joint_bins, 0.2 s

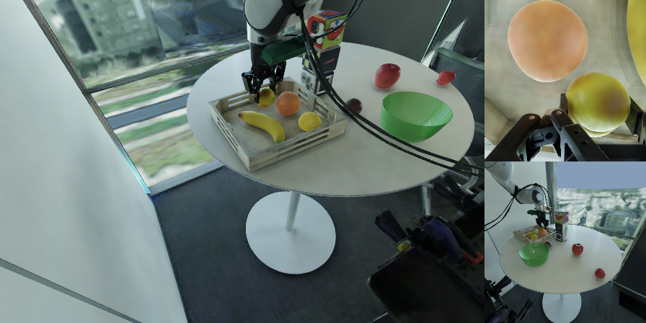R joints 14 47 4 -75 -3 123 12, 714 213 58, -1 0 -100, -13 99 0, 56. Camera 162 535 449, 63 -26 -73, -45 -89 -7

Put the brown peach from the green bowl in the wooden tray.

128 130 128 128 128 130 128 46
